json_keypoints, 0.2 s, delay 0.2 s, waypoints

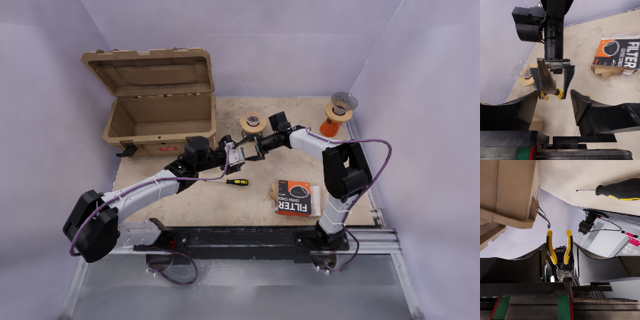R 310 5 150, -8 88 -48, -86 -30 -41, 55. L 282 8 189, 43 -86 -28, -86 -30 -40, 70. Camera -110 11 854, 48 -1 -88, 0 -100 1
{"right": {"points": [319.6, -99.9, 207.5, 342.4, 16.6, 166.0, 277.7, -6.1, 135.0]}, "left": {"points": [230.7, 111.1, 222.6, 243.3, -5.6, 171.3, 320.9, 21.4, 207.4]}}

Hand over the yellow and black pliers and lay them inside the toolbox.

{"right": {"points": [319.6, -99.4, 207.0, 325.2, 10.9, 156.8, 295.3, 0.5, 142.7]}, "left": {"points": [235.5, 108.2, 229.1, 250.5, -8.8, 179.0, 327.4, 19.7, 216.4]}}
